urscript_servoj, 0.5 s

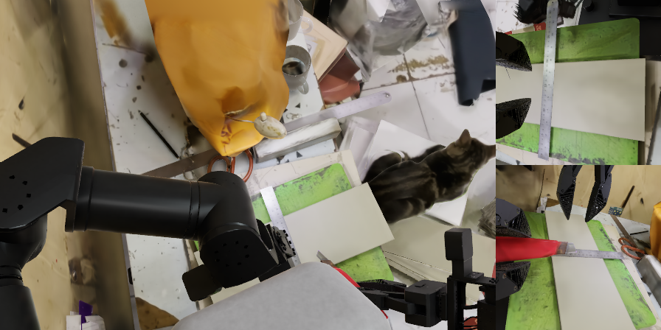R joints 54 -31 -26 -135 -64 57 23, 171 -191 108, 34 70 -63, 17 -70 -69, 31. L joints 91 167 69 -112 -66 -48 -39, 250 -80 118, 7 -25 -96, 98 20 2, 37. Camera 130 12 1134, 29 -5 -96, -18 -98 0
servoj([0.9474, -0.5445, -0.4591, -2.3616, -1.1084, 0.9966, 0.4007]) # right
rq_move(169) # right
servoj([1.5935, 2.9071, 1.2055, -1.9564, -1.1600, -0.8392, -0.6787]) # left
rq_move(154) # left

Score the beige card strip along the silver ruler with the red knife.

servoj([0.7902, -0.9078, -0.1554, -2.0875, -0.4806, 0.3436, 0.9555]) # right
rq_move(197) # right
servoj([1.6173, 2.9031, 1.2381, -1.9507, -1.1694, -0.8613, -0.6918]) # left
rq_move(155) # left
